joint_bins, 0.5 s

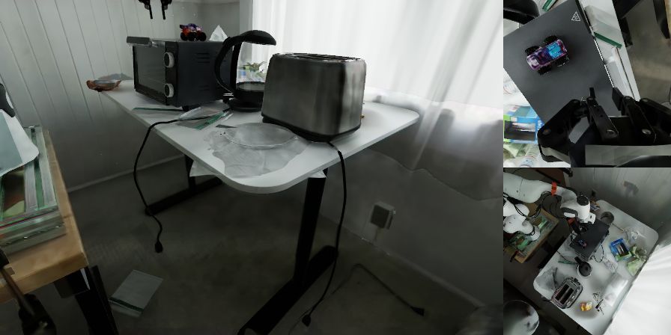R joints 8 -2 23 -118 -2 116 -36, 462 269 277, -1 -5 -100, -93 36 -1, 34. Camera 115 -648 236, 56 67 -49, 78 -63 2

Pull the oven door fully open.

139 137 140 130 115 128 114 90
